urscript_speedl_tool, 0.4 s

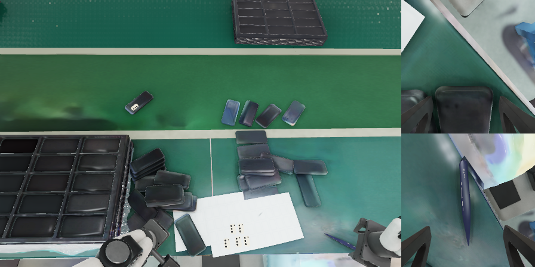R 463 699 -4, 0 100 0, -48 0 -87, 70. L -135 738 1, 0 100 1, -66 1 -75, 63. Camera 754, 2 89 45, 100 -2 0

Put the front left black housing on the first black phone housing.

speedl(in_tool([0.000, 0.000, 0.000, 0.00, 0.00, 0.00]), a=5) # right
rq_move(58) # right
speedl(in_tool([0.001, 0.001, 0.005, 0.00, 0.00, 0.00]), a=5) # left
rq_move(76) # left
